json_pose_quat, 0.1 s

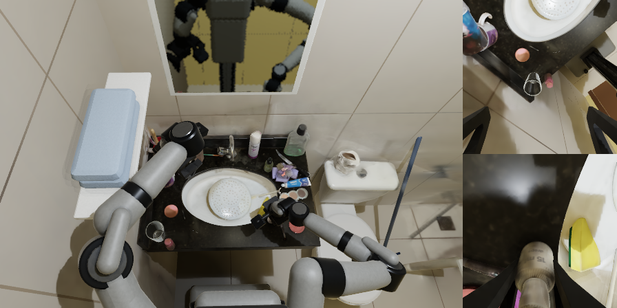R 358 -166 26, -2 5 -100, 86 51 1, 29. L 402 155 411, 0 -2 -100, -69 -72 1, 89. Camera -4 27 1196, 49 -3 -87, -3 -100 1
{"right": {"position": [0.358, -0.166, 0.026], "rotation": [0.022, -0.495, -0.868, -0.018], "gripper": 0.029}, "left": {"position": [0.402, 0.155, 0.411], "rotation": [0.009, 0.928, -0.373, 0.006], "gripper": 0.089}}

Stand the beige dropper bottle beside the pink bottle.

{"right": {"position": [0.351, -0.160, 0.052], "rotation": [0.023, -0.499, -0.866, -0.016], "gripper": 0.019}, "left": {"position": [0.402, 0.157, 0.410]}}
